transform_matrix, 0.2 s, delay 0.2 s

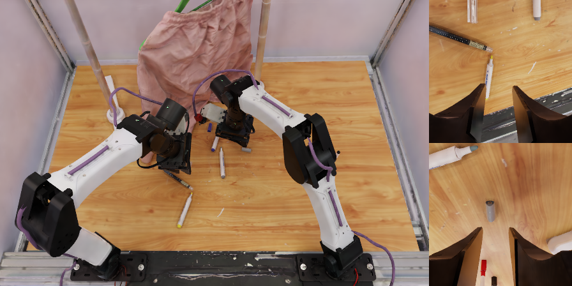R 376 -72 56, 5 7 -100, 97 -23 3, 33. L 242 104 130, 25 -28 -93, -15 -96 25, 33. Camera -171 -9 979, 50 3 -86, 0 -100 -3
right matrix: 0.228 0.972 0.048 0.376 0.970 -0.231 0.074 -0.072 0.083 0.030 -0.996 0.056; gripper: 0.033
left matrix: 0.957 -0.151 0.247 0.242 -0.077 -0.956 -0.285 0.104 0.279 0.254 -0.926 0.130; gripper: 0.033

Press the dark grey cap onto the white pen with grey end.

right matrix: 0.241 0.970 0.012 0.370 0.970 -0.242 0.037 -0.074 0.039 0.003 -0.999 0.017; gripper: 0.032
left matrix: 0.957 -0.151 0.247 0.242 -0.077 -0.955 -0.285 0.104 0.279 0.254 -0.926 0.130; gripper: 0.034
